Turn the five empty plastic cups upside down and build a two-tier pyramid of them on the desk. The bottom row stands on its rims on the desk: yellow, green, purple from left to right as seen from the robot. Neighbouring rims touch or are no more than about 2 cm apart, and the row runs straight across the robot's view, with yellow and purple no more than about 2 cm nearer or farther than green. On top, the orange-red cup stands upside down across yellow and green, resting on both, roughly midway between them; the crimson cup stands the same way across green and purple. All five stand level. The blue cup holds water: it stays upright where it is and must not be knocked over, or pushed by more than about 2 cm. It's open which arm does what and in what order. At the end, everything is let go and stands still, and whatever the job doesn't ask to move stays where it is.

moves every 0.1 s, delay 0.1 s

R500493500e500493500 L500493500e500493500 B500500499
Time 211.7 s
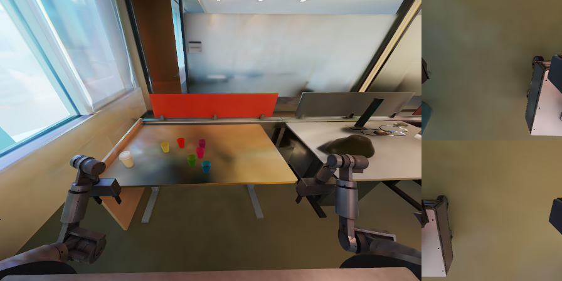C535 R633679353502600499600498505096e643661301 L364677351498600500600502502096e361661300 E500536

R500486500e500486500 L500486500e500486500
R500482500e500482500 L500482500e500482500
R500482500e500482500 L500482500e500482500
R500482500e500482500 L500482500e500482500
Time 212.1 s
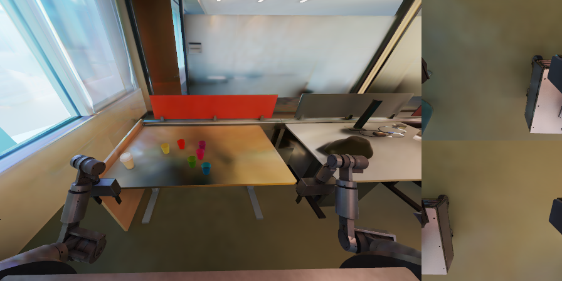C536 R634679353502600499600498506096e644662300 L364677347498600500600502503096e362662296 E500536

R500482500e500482500 L500482500e500482500
R500482500e500482500 L500483500e500482500
R500482500e500482500 L500483500e500483500
R500482500e500482500 L500482500e500482500
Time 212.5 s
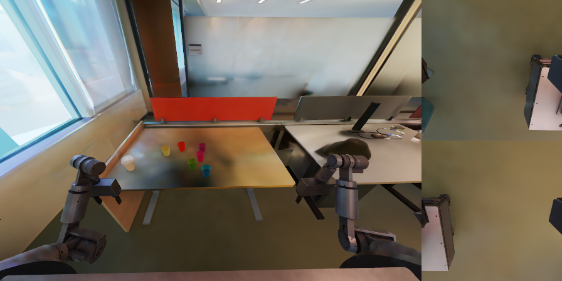C536 R636678353502600499600498505096e645661300 L366676351498600500600502502096e364661300 E500536

R500482500e500482500 L500482500e500482500
R500489500e500489500 L500489500e500489500
R500497500e500496500 L500496500e500496500
Re500500500 Le500500500
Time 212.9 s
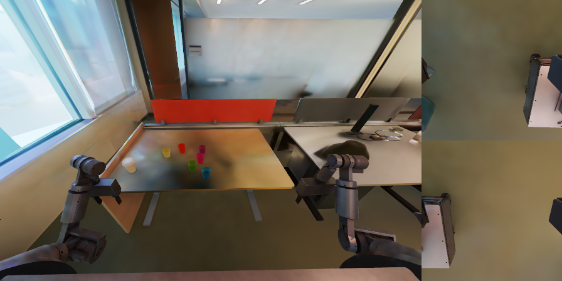C536 R631681358502600499600498506096e641664306 L361679354498600500600502503096e359664303 E500536

Re500500500 Le500500500
Re500499501 Le500500500
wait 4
B505500500
B510499500
B514499500
B519498500
B521498499
B522497500
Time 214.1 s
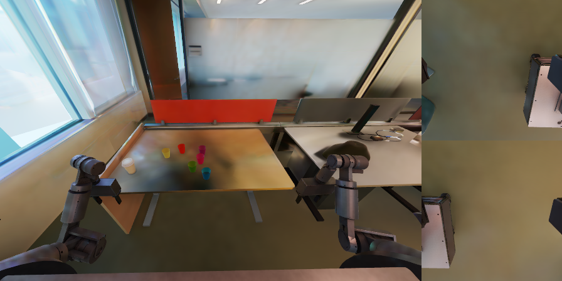C535 R633681355502600499600498504096e642663302 L363679356498600500600502501096e360664305 E500536

B522497500
B522496500
B522496500
B522496500
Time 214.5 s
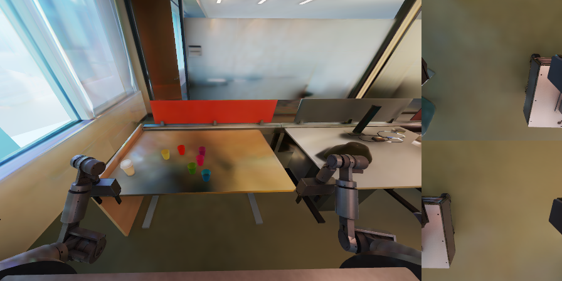C536 R632679356502600499600498505096e641662304 L362677354498600500600502502096e360662303 E500536

B522496500
B522496500
B522496500
B522496500
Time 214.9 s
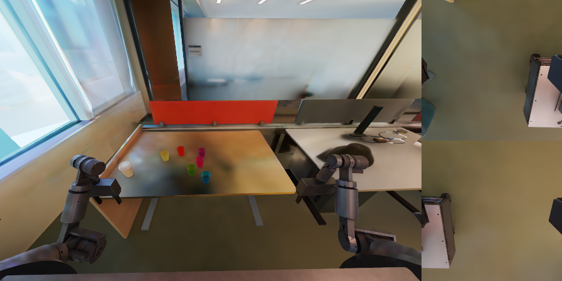C536 R634679358502600499600498506096e644662305 L364678351498600500600502503096e362662300 E500536

B522496500
B522496500
B522496500
B522496500
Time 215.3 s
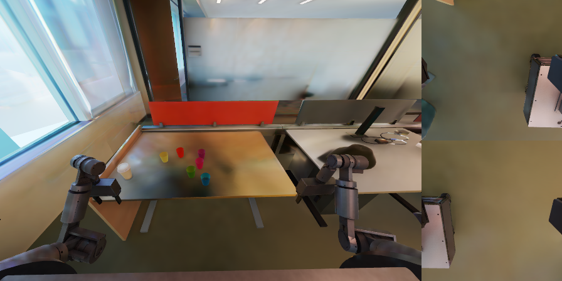C535 R634679359502600499600498505096e643662307 L364678357498600500600502502096e362662305 E500536

B522496500
B522496500
B522496500
B522496500
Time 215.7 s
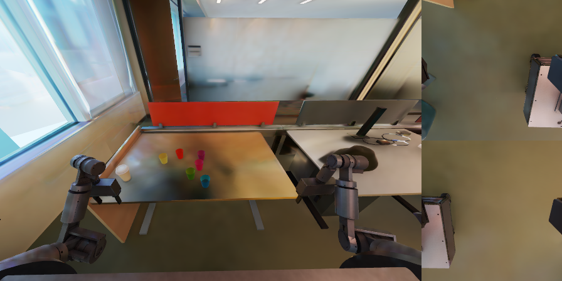C535 R635673356502600499600498506096e645656304 L365671351498600500600502503096e363656299 E500536

B522496500
B522496500
B522496500
B522496500
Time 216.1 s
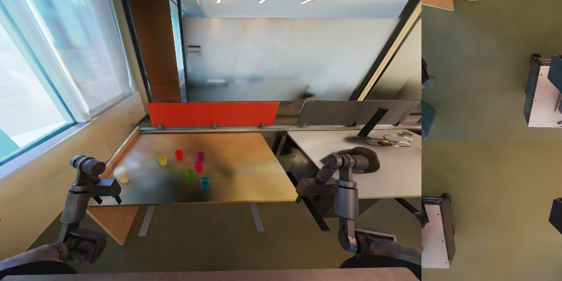C536 R633679355502600499600498505096e642662303 L363678352498600500600502502096e361662301 E500536

B522496500
B522496500
B522496500
B522496500
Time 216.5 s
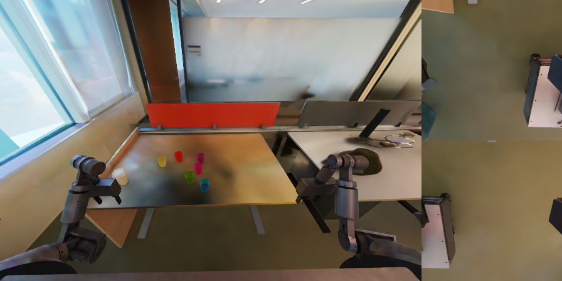C534 R634677360502600499600498506096e644659308 L364675355498600500600502503096e362660304 E500536

B522496500
B522496500
B522496500
B522496500
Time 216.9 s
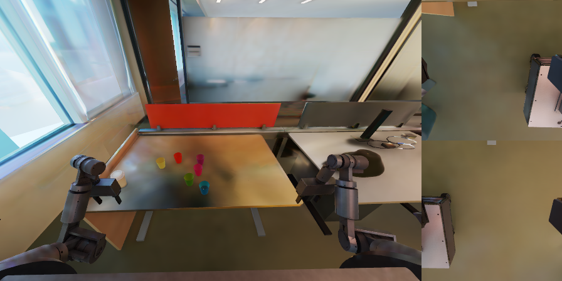C535 R633681356502600499600498505096e642663304 L363679353498600500600502502096e361664302 E500536

B522496500
B522496500
B522496500
B522496500
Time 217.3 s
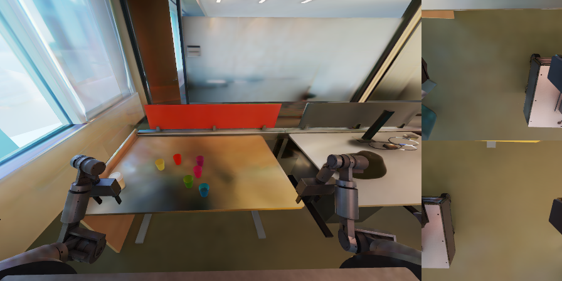C535 R633678356502600499600498505096e642660304 L363676354498600500600502502096e361661303 E500536

B522496500
B522496500
B522496500
B522496500
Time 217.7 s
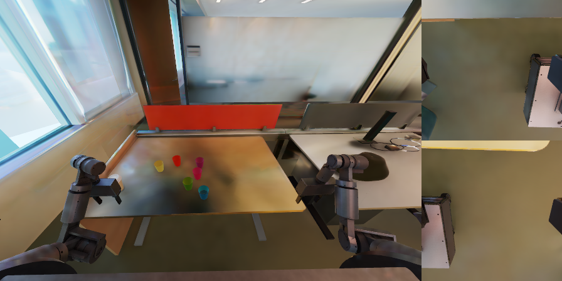C535 R633677356502600499600498505096e643660304 L364675353498600500600502502096e361660301 E500536

B522496500
B522496499
B522496500
B522496500
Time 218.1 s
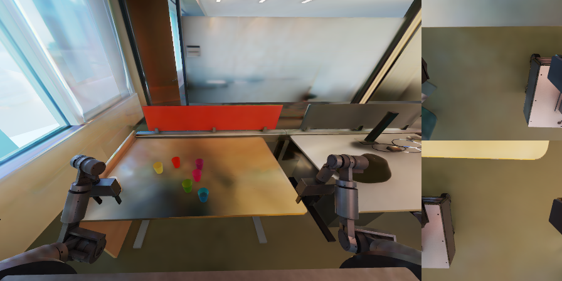C536 R633681355502600499600498505096e643664303 L363679352498600500600502502096e361664300 E500536

B522496500
B522496500
B522496500
B522496500
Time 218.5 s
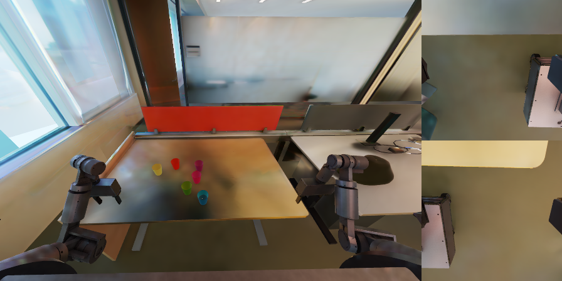C535 R636676355502600499600498505096e645659303 L366674353498600500600502502096e363659302 E500536

B522496500
B522496500
B522496500
B522496500
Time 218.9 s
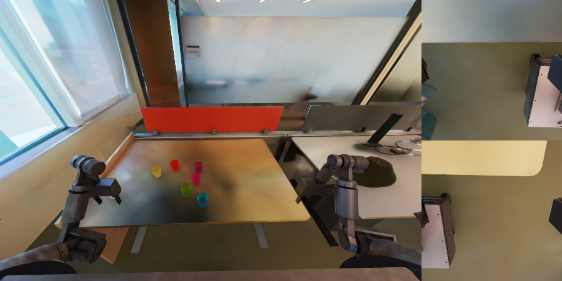C536 R634682355502600499600498505096e644664303 L364680352498600500600502502096e362665300 E500536

B522496500
B522496500
B522496500
B522496500
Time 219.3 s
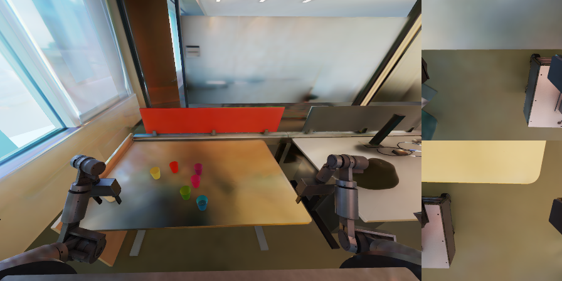C536 R630680358502600499600498505096e639663306 L360678356498600500600502502096e358663304 E500536

B522496500
B522496500
B522496500
B522496500
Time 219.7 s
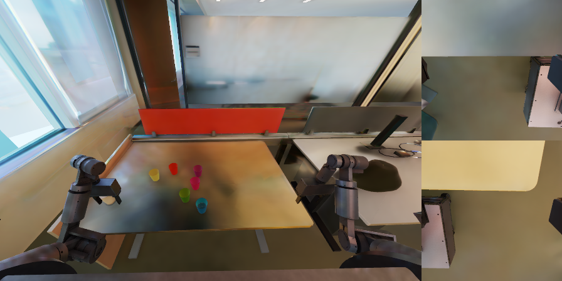C535 R633675354502600499600498505096e643658302 L364673352498600500600502502096e361658301 E500536

B522496500
B522496500
B522496500
B522496500
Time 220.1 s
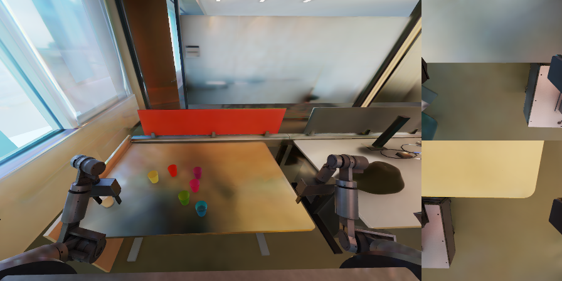C535 R634677362502600499600498506096e644660310 L364675358498600500600502503096e362660306 E500536

B522496500
B522496500
B522496500
B522496500
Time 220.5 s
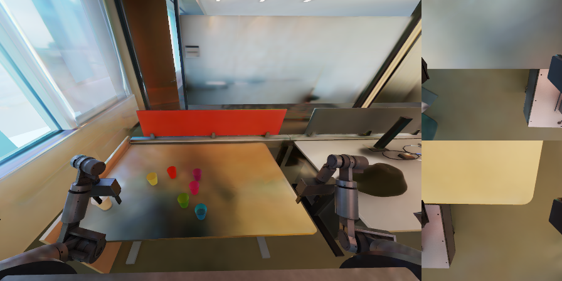C535 R633678356502600499600498505096e643661304 L363676352498600500600502502096e361661301 E500536

B522496500
B522496500
B522496500
B522496500
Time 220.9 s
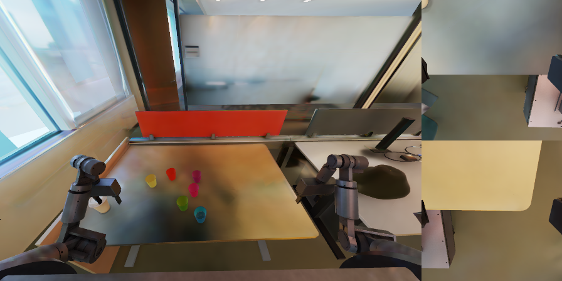C535 R633679357502600499600498505096e642662305 L363677354498600500600502502096e361662303 E500536

B522496500
B522496500
B522496500
B522496500
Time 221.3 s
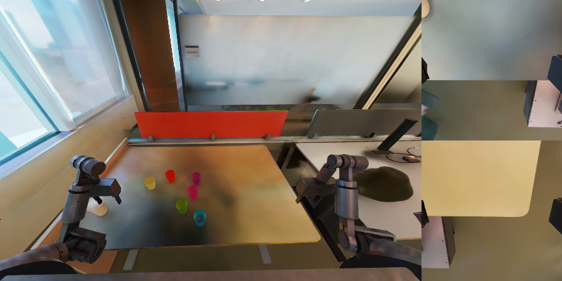C535 R634677358502600499600498505096e644659306 L364675355498600500600502502096e362660304 E500536

B522496500
B522496500
B522496500
B522496500
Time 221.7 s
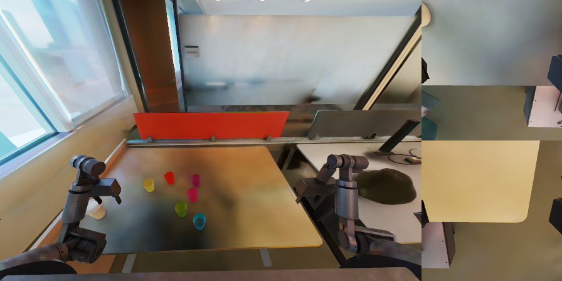C535 R632683361502600499600498506096e643665308 L363681354498600500600502503096e361666303 E500536

B522496499
B522496500
B522496500
B522496500
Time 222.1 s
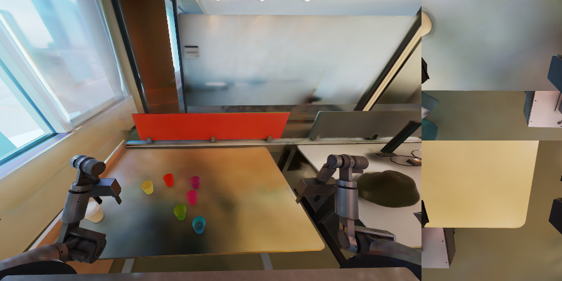C535 R637674357502600499600498507096e647656304 L367672349498600500600502504096e366657298 E500536

B522496500
B522496500
B522496500
B522496500
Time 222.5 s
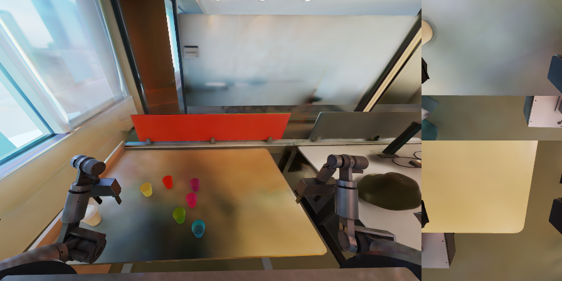C535 R634676357502600499600498505096e644659304 L365674353498600500600502502096e362659302 E500536

B522496500
B522496500
B522496500
B522496500
